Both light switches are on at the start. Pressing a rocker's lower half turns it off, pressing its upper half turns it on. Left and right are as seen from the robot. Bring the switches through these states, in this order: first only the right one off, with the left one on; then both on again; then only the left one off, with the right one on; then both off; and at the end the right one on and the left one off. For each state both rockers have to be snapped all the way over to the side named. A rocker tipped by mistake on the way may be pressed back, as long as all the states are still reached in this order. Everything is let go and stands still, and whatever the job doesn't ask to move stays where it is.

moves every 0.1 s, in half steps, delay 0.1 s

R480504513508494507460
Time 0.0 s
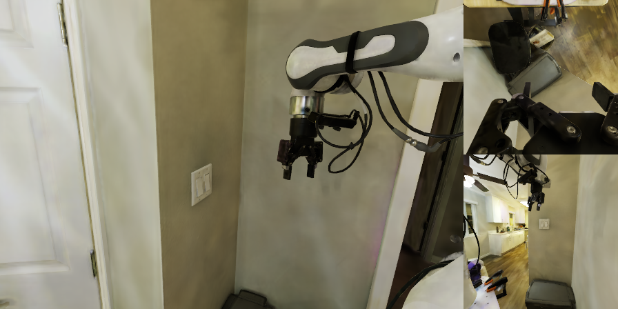C515 R547560408496599486415489449087e602497310

R459508528515490513460
R426516545526480523460
R404522556533474529460
R391526561538470534460
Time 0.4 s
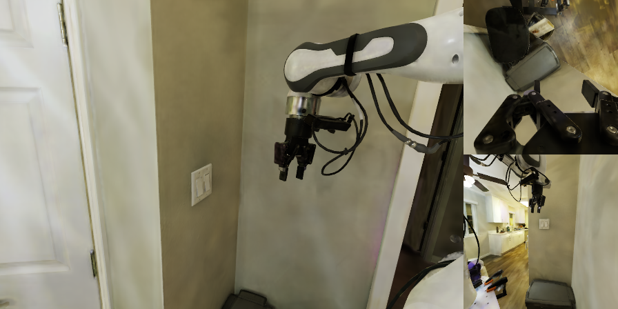C515 R540561413490599494418488444058e602497310

R387526564541468536460
R387526564541468538460
R389526564541468538467
R392526565541468538478
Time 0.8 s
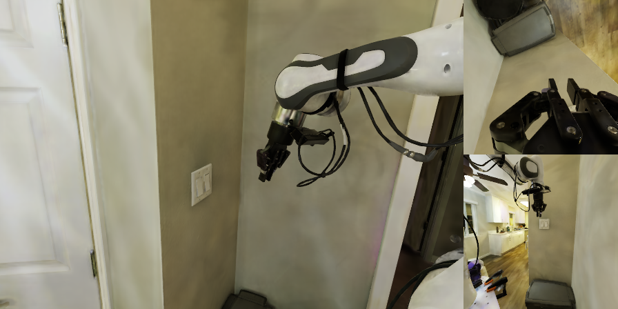C515 R521565425469594514432488428012e602497313

R392526567541468536488
R398524566538470534500
R403522562538472531500
R420520555532476526500
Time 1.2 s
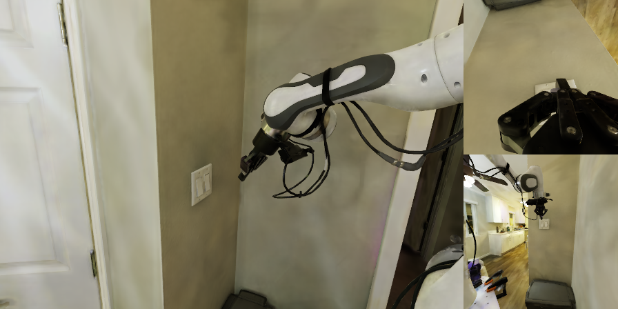C515 R504568434449582526445492417000e601496319

R433516548527480521500
R449510538522484516500
R460506531519486512500
R473498525514490509500
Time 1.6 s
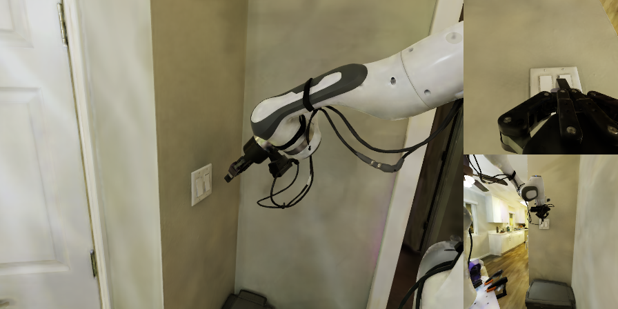C515 R496571439440574530453497412000e598495326

R478494521511492506500
R485490518507496505500
R489490515505498503500
R493492514
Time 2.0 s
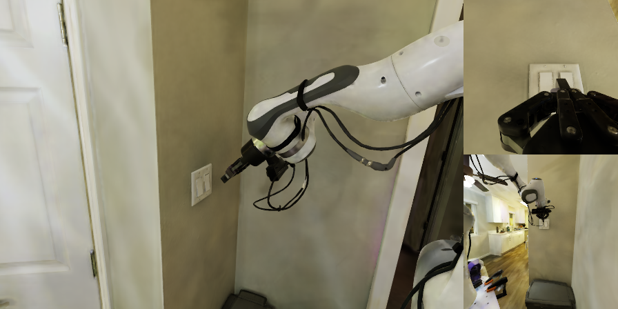C515 R494572440438572530455499411000e597495329

R494492511
R494492511
R494492510
R494494510
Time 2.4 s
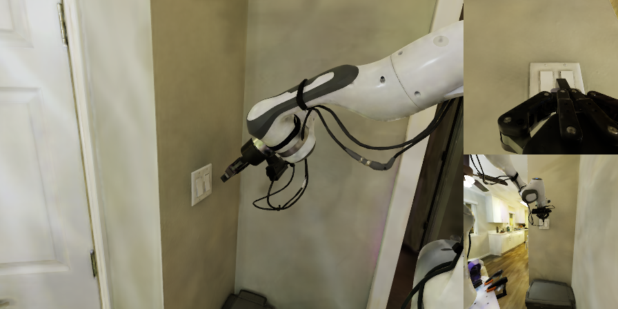C515 R494571441437572531455499411000e597495329

R495498507
R499500504
hold
hold
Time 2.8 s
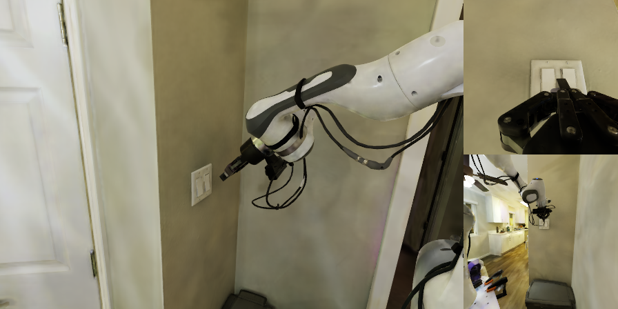C515 R493571442437571531455500410000e596495330

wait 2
R491520506
R481540516500502500500
R472564529
R464580539502504498500
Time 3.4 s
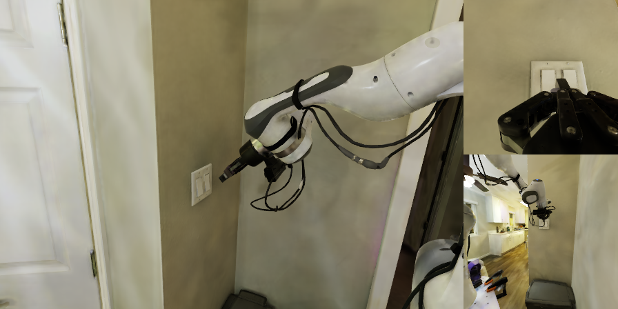C515 R492573443436570531455499411000e594495331

R467566536
R464552539501504496500
R461536537502504498500
R461520535
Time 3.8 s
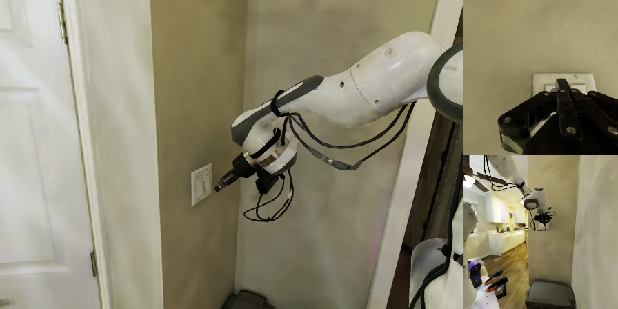C515 R487584447437571532454499411000e584496337

R462510531
R469504527
R472500523
R477500517
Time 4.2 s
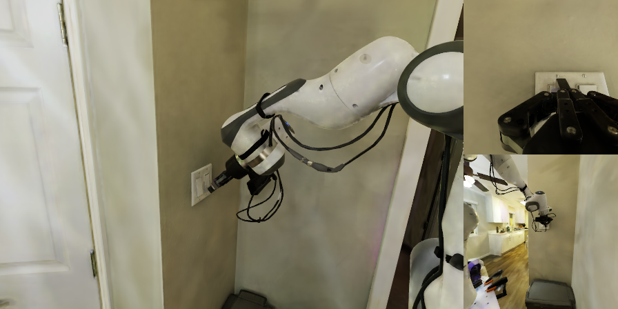C515 R482585451438571533453500412000e577497340

R479500515
R478498513
R472498514
R465496518
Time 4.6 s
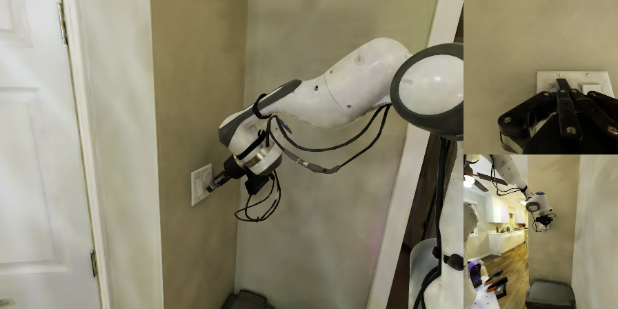C515 R481585452438571534453501412000e576497340

R458496524
R484490510
R509482496
R528476486
R529448483
R529426481
R511436485
R495456489
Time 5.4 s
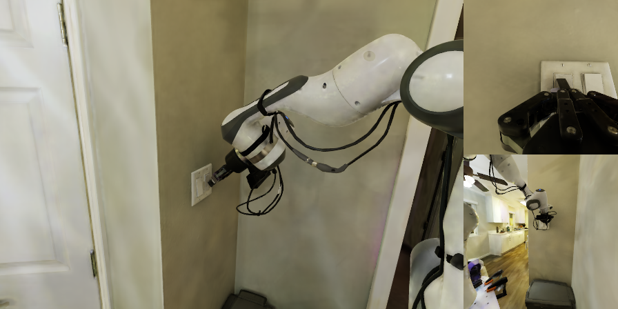C515 R483579453438570536453503412000e579497339

R488482490492500500500
R480496494492500500500
R477496497494500499500
R474498502494498499500
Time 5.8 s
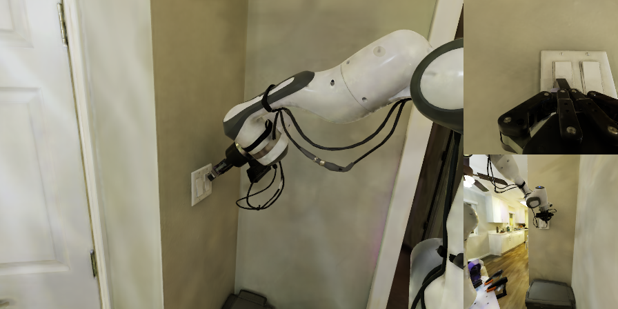C515 R482575453438570536452502412000e581496338

R472500502494498499500
R468500505494498499500
R459500509494500499500
R452500515
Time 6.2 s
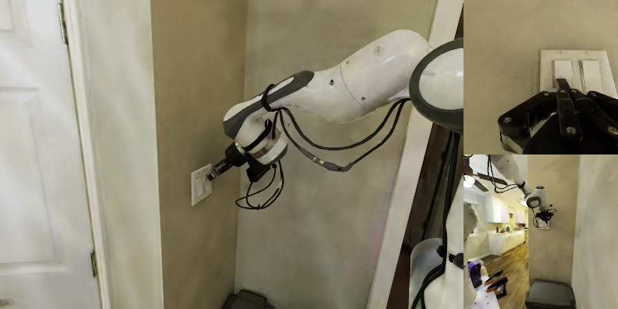C515 R482575453438570535452502412000e581496338

R474506493
R494514473
R513520456
R502540436
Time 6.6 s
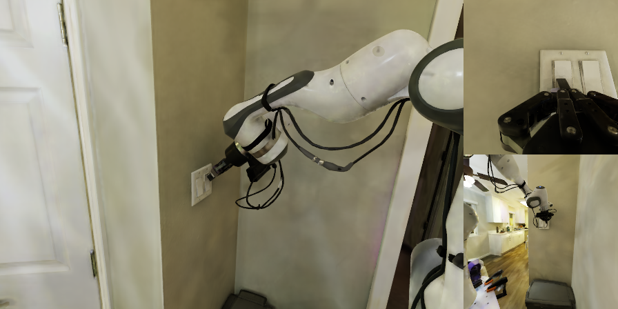C515 R482575452438570534453501412000e581496338

R495554421
R490556418
R478542439
R471526463
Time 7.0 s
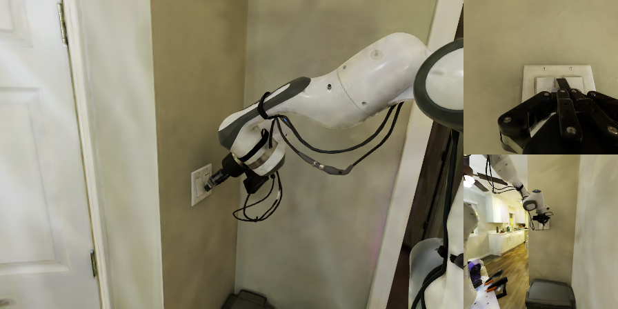C515 R479583444438571534452500412000e581496337

R475512487
R478506501
R479502509
R475500510
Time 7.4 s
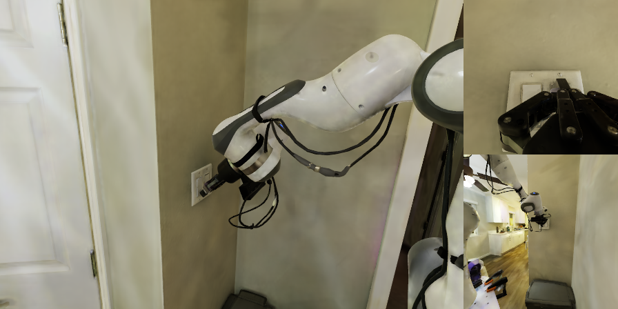C515 R477585442438571533452500412000e579496337

R475500510
R470500513
R463500516
R453498521
R483498514
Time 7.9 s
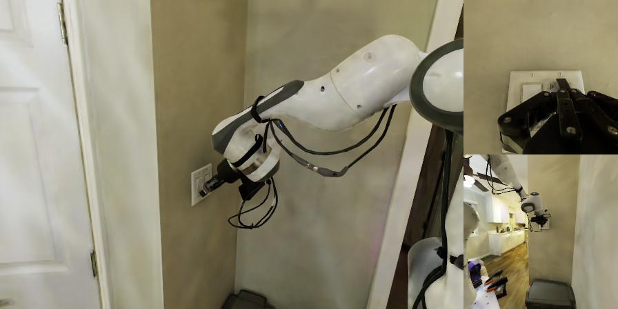C515 R476585442438571533452500412000e579496337

R512498508
R535498502
R551498528
R562498550
R552498540
R520498533
